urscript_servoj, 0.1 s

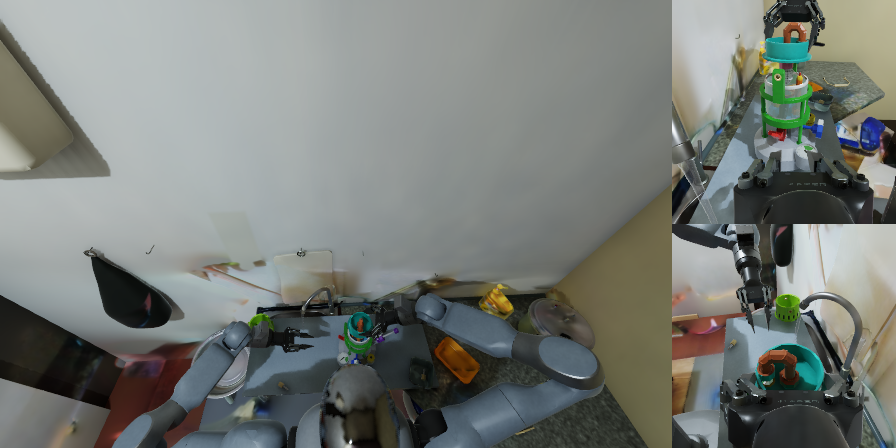R joints 90 33 -131 122 85 -5 -32, 381 -76 310, 15 74 -66, 98 -21 -1, 86. L joints 39 -14 6 -109 -48 7 58, 356 125 219, 4 -88 -48, -100 -6 2, 34. Camera -41 38 1313, 70 -3 -72, -5 -100 -1
servoj([1.5626, 0.5831, -2.2906, 2.1215, 1.4753, -0.0921, -0.5501]) # right
rq_move(42) # right
servoj([0.6783, -0.2474, 0.1025, -1.9081, -0.8433, 0.1175, 1.0182]) # left
rq_move(170) # left

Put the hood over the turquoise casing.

rq_move(79) # right
servoj([0.6633, -0.2477, 0.0992, -1.9166, -0.8237, 0.1351, 1.0150]) # left
